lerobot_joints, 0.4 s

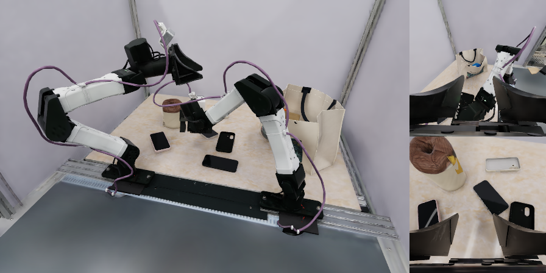R joints 65 118 70 14 42 27, 304 117 78, 86 28 -43, 28 -96 -7, 86. L joints -34 45 47 11 40 -7, 172 61 400, 26 -95 18, -96 -27 -2, 72. Camera -570 -147 668, 79 20 -57, 24 -97 0
{"right_j1.pos": 65.4, "right_j2.pos": 118.4, "right_j3.pos": 70.3, "right_j4.pos": 14.5, "right_j5.pos": 42.1, "right_j6.pos": 27.4, "right_grip.pos": 100, "left_j1.pos": -33.6, "left_j2.pos": 45.1, "left_j3.pos": 47.4, "left_j4.pos": 11.3, "left_j5.pos": 40.3, "left_j6.pos": -7.5, "left_grip.pos": 83}

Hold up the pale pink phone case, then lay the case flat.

{"right_j1.pos": 69.5, "right_j2.pos": 127.3, "right_j3.pos": 86.5, "right_j4.pos": 6.9, "right_j5.pos": 38.3, "right_j6.pos": 23.3, "right_grip.pos": 100, "left_j1.pos": -33.5, "left_j2.pos": 45.3, "left_j3.pos": 47.5, "left_j4.pos": 10.5, "left_j5.pos": 39.2, "left_j6.pos": -7.7, "left_grip.pos": 84}
